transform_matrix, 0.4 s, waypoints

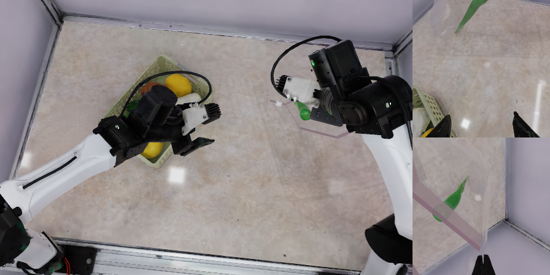R 408 -216 298, 54 -12 -83, 82 -14 56, 1. L 339 39 179, 29 -73 -62, -93 -36 -1, 61. Camera 71 20 920, 32 2 -95, 10 -100 1
right matrix: 0.184 0.818 0.545 0.408 0.983 -0.142 -0.118 -0.216 -0.019 0.557 -0.830 0.298; gripper: 0.001
left matrix: 0.221 -0.931 0.289 0.339 -0.578 -0.364 -0.731 0.039 0.786 -0.005 -0.618 0.179; gripper: 0.061

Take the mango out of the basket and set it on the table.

right matrix: 0.184 0.819 0.543 0.408 0.983 -0.143 -0.117 -0.216 -0.019 0.556 -0.831 0.298; gripper: 0.000
left matrix: 0.686 -0.701 0.194 0.363 -0.556 -0.677 -0.483 0.086 0.470 0.223 -0.854 0.157; gripper: 0.062
